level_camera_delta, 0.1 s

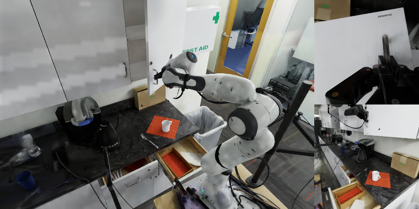R -4 581 1048, -51 66 55, -74 -2 -67, 11. Camera 1360, 0 61 80, 100 0 0

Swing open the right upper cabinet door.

R559500474503497500489
